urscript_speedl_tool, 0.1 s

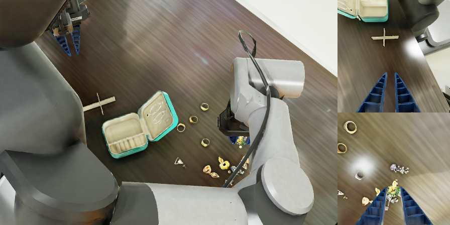R 171 904 383, 0 100 0, 100 0 -2, 25. L -240 852 608, 16 86 -48, -95 0 -32, 15. Camera 955, 0 89 45, 100 0 0

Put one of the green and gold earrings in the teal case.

speedl(in_tool([-0.007, -0.087, -0.013, -0.06, 0.06, 0.19]), a=5) # right
rq_move(208) # right
speedl(in_tool([0.000, 0.000, 0.000, 0.00, 0.00, 0.00]), a=5) # left
rq_move(215) # left
